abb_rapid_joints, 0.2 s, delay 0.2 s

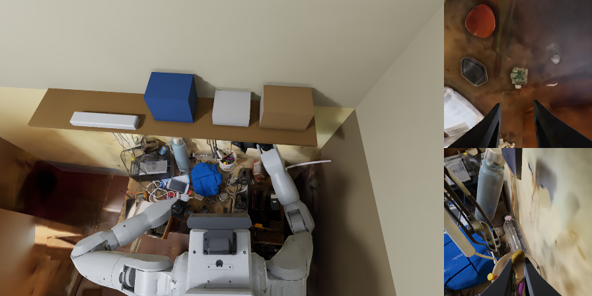R joints -29 -27 24 93 -7 -40 58, 663 -56 354, 32 78 -53, 92 -38 0, 10. L joints 14 64 -58 -116 -33 28 65, 322 262 62, 0 0 -100, -93 36 0, 31. Camera 56 -22 1477, 45 2 -89, 1 -100 -2
T_ROB_R: MoveAbsJ [-28.8,-26.7,23.5,93.5,-6.9,-40.1,58.0], vmax, fine, tool0;
T_ROB_R: g_MoveTo 10.5;
T_ROB_L: MoveAbsJ [13.7,63.6,-58.4,-115.9,-33.1,28.4,64.9], vmax, fine, tool0;
T_ROB_L: g_MoveTo 31.0;

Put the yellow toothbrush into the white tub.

T_ROB_R: MoveAbsJ [-27.1,-25.5,24.2,90.1,-6.3,-34.7,56.9], vmax, fine, tool0;
T_ROB_R: g_MoveTo 0.0;
T_ROB_L: MoveAbsJ [13.3,60.3,-60.5,-111.4,-35.3,27.6,63.5], vmax, fine, tool0;
T_ROB_L: g_MoveTo 39.1;
